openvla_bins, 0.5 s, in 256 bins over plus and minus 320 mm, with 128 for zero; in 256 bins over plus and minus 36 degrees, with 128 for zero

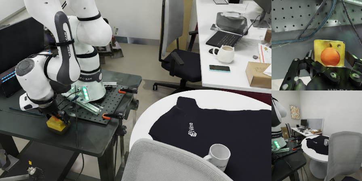R -343 139 1085, 10 64 76, 91 25 -33, 88. Camera 907, 0 -80 -61

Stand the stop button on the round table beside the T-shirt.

128 128 128 128 128 128 254
